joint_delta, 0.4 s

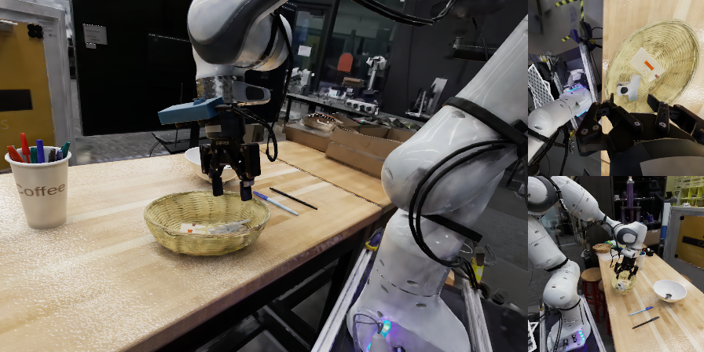R joints -23 -21 29 -148 17 111 98, 328 68 92, -31 7 -95, 92 -22 -32, 78. Camera 56 514 350, 40 -84 -37, -86 -48 16

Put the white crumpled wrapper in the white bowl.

R501538523440513600506501
